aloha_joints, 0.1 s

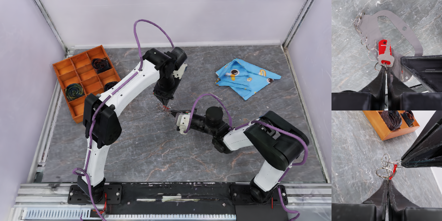R joints 39 98 27 65 -26 -42, 292 9 118, 40 91 -10, 74 -26 62, 2. L joints -40 121 119 -76 -2 -13, 324 35 149, 18 -10 -98, -45 -89 1, 1. Camera -164 2 955, 49 4 -87, 1 -100 -4
[-0.694, 2.118, 2.078, -1.324, -0.040, -0.224, 0.02, 0.684, 1.717, 0.470, 1.128, -0.462, -0.732, 0.02]

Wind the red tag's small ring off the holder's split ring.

[-0.709, 2.116, 2.047, -1.301, -0.064, -0.249, 0.00, 0.671, 1.754, 0.443, 1.160, -0.450, -0.722, 0.00]
